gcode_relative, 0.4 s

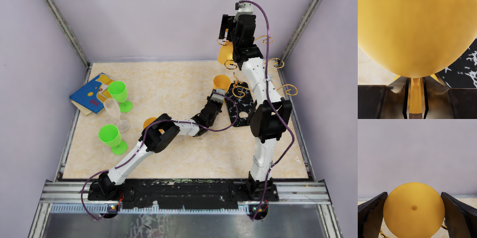R 627 -226 346, 99 -2 -10, -2 -100 -1, 75. L 475 -191 40, 92 -38 -2, -38 -92 -2, 11. Camera -162 -15 954, 48 3 -87, 1 -100 -3

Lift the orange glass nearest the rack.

T1 G91 G1 X5.3 Y13.7 Z-0.4 A0.0 B0.0 C0.0 S63.4
T2 G91 G1 X0.0 Y0.0 Z0.0 A0.0 B0.0 C0.0 S0.0
